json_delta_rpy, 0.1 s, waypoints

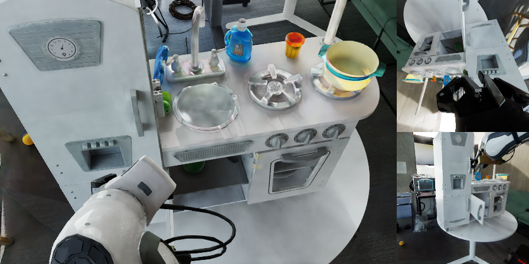R 528 -61 566, 63 -34 -69, 47 88 0, 36. Camera 151 -1 1200, 54 -25 -81, -44 -90 -1

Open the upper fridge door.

{"arm": {"position": {"x": 42.0, "y": -14.3, "z": 22.8}, "rotation": {"roll": -0.8, "pitch": -3.9, "yaw": 10.4}, "grip": 0.40}}
